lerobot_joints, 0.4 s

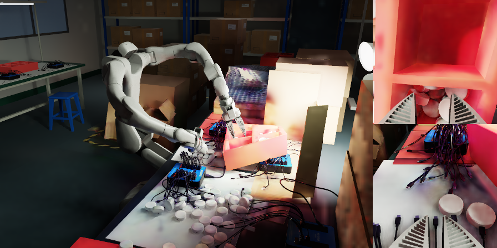R joints -26 -54 -94 -87 44 6 44, 449 11 32, -3 82 -57, 100 4 0, 20. L joints -19 9 116 -72 -77 67 -9, 648 65 140, 37 11 -92, -86 -33 -38, 52. Camera 952 -1672 845, -32 88 -34, 94 34 0
{"right_j1.pos": -25.5, "right_j2.pos": -53.9, "right_j3.pos": -93.9, "right_j4.pos": -87.5, "right_j5.pos": 43.5, "right_j6.pos": 6.0, "right_j7.pos": 44.4, "right_grip.pos": 17, "left_j1.pos": -18.9, "left_j2.pos": 9.2, "left_j3.pos": 115.8, "left_j4.pos": -72.5, "left_j5.pos": -77.3, "left_j6.pos": 67.0, "left_j7.pos": -8.9, "left_grip.pos": 44}

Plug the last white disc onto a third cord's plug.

{"right_j1.pos": -25.5, "right_j2.pos": -53.9, "right_j3.pos": -93.9, "right_j4.pos": -87.5, "right_j5.pos": 43.5, "right_j6.pos": 6.0, "right_j7.pos": 44.4, "right_grip.pos": 17, "left_j1.pos": -18.5, "left_j2.pos": 8.9, "left_j3.pos": 116.4, "left_j4.pos": -71.4, "left_j5.pos": -76.0, "left_j6.pos": 65.6, "left_j7.pos": -10.7, "left_grip.pos": 44}
